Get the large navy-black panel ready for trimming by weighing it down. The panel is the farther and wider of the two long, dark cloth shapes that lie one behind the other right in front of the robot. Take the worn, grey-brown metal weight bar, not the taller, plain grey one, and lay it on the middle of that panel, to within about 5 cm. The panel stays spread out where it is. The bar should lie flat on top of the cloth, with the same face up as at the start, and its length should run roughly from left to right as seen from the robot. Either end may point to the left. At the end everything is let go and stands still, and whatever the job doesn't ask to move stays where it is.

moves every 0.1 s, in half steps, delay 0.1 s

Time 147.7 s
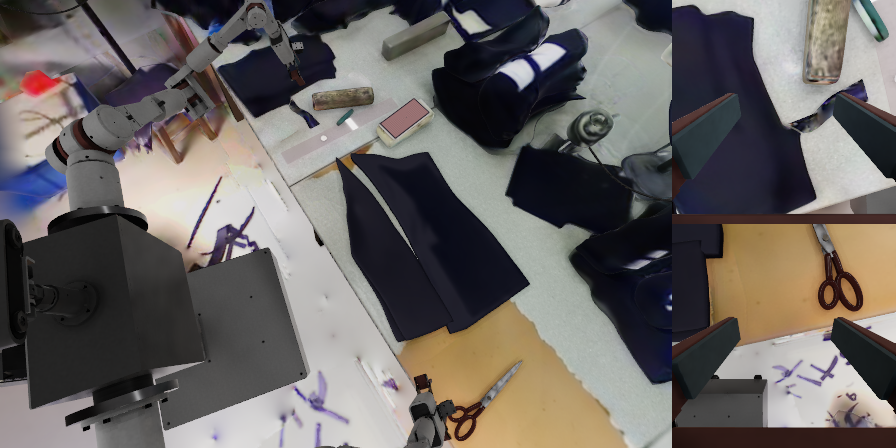C571 R570744219536592513532501405078e499742185 L480748469529595507520501402078e391721438 E500517

B519494491
B519494491
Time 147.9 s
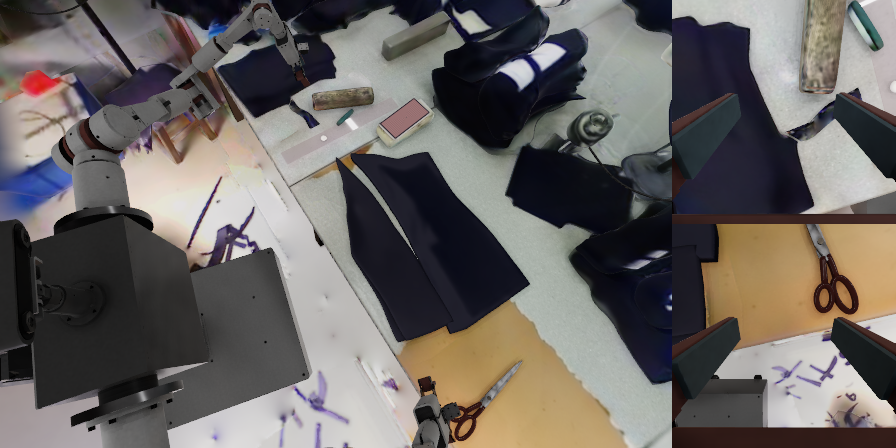C571 R571744217536592512531501405078e500742184 L483748468529595506519501402078e394721438 E500517

B519494492
B519494492
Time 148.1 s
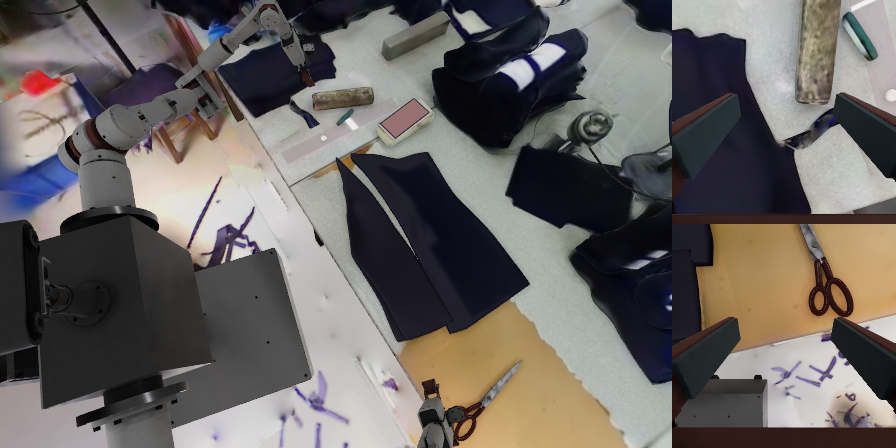C571 R573744216536592512530501405078e502742183 L487748468529595506519501402078e398721438 E500517

B519494492
B519494492
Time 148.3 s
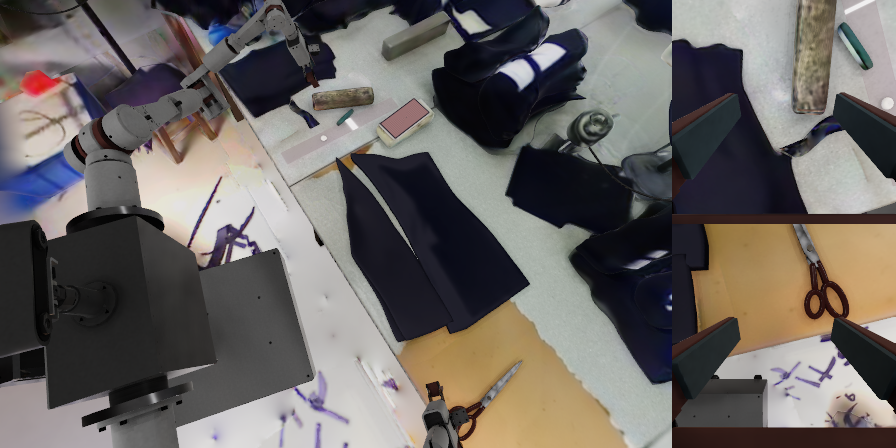C571 R575744215536592512529501404078e504742182 L491748467529595506518501402078e401721438 E500517

B519494492
B519494492
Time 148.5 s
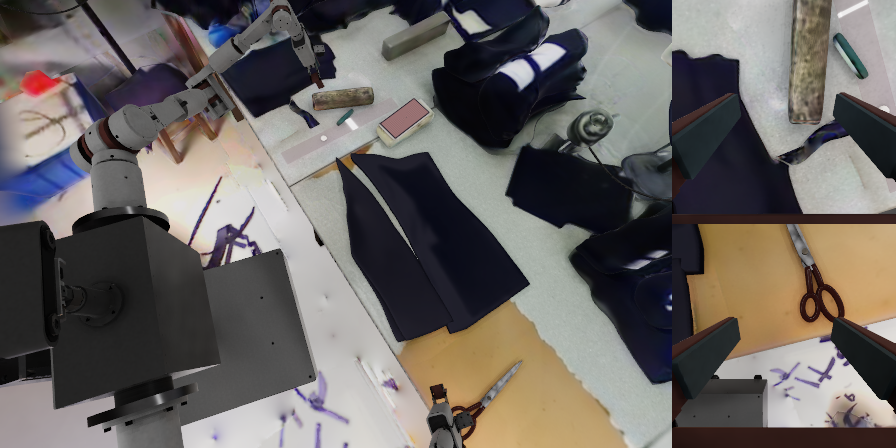C571 R578744213536592512529501404078e506742181 L495748466529595506517501401078e405721437 E500517

B519494491
B519494491
